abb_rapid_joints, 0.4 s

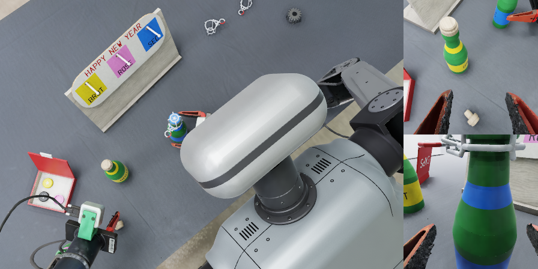R joints -24 147 -57 31 52 -95, 324 -2 67, 78 62 -11, 62 -78 0, 78. L joints -16 83 -26 29 31 -8, 254 268 190, 40 -58 -71, -82 -57 0, 46. Camera 90 121 1064, 18 -15 -97, -64 -76 0
T_ROB_R: MoveAbsJ [-23.6,146.8,-57.3,31.0,52.4,-94.6], vmax, fine, tool0;
T_ROB_R: g_MoveTo 78.0;
T_ROB_L: MoveAbsJ [-16.0,83.2,-26.4,29.4,31.1,-8.4], vmax, fine, tool0;
T_ROB_L: g_MoveTo 45.9;

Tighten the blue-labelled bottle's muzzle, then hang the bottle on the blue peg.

T_ROB_R: MoveAbsJ [-22.5,147.5,-58.4,31.2,51.6,-94.1], vmax, fine, tool0;
T_ROB_R: g_MoveTo 37.9;
T_ROB_L: g_MoveTo 45.7;
